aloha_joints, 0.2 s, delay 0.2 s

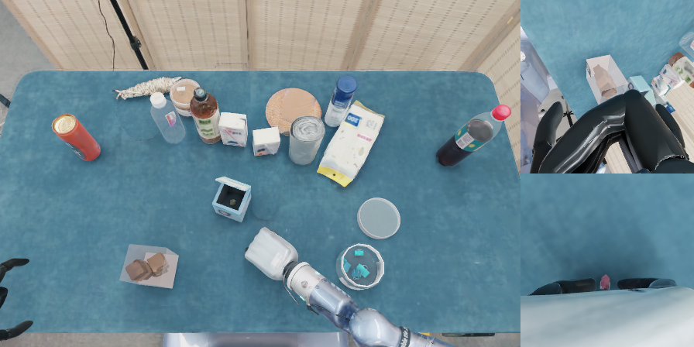R joints 34 -104 33 -90 -36 17 -109, 346 -23 10, -9 2 -100, 51 86 -3, 22, tips -10 99 109, -24 120 137, -27 79 86, -39 82 70, -56 79 65. L joints 51 -110 -97 -101 37 -45 85, 243 406 205, 37 -54 -76, 91 5 41, 99, tips 14 74 134, 26 160 137, 30 80 88, 41 83 68, 58 79 64. Camera 235 -11 846, 36 2 -93, 4 -100 0
[0.895, -1.916, -1.691, -1.755, 0.641, -0.791, 1.482, 0.98, 0.014, 0.074, 0.134, 0.026, 0.160, 0.137, 0.030, 0.080, 0.088, 0.041, 0.083, 0.068, 0.058, 0.079, 0.064, 0.587, -1.820, 0.581, -1.573, -0.626, 0.300, -1.909, 0.22, -0.010, 0.099, 0.109, -0.024, 0.120, 0.137, -0.027, 0.079, 0.086, -0.039, 0.082, 0.070, -0.056, 0.079, 0.065]

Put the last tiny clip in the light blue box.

[0.895, -1.916, -1.691, -1.755, 0.641, -0.791, 1.482, 1.00, 0.014, 0.074, 0.134, 0.026, 0.160, 0.137, 0.030, 0.080, 0.088, 0.041, 0.083, 0.068, 0.058, 0.079, 0.064, 0.540, -1.872, 0.608, -1.518, -0.694, 0.251, -1.916, 0.09, -0.008, 0.100, 0.105, -0.024, 0.115, 0.135, -0.027, 0.079, 0.086, -0.039, 0.082, 0.070, -0.056, 0.079, 0.065]
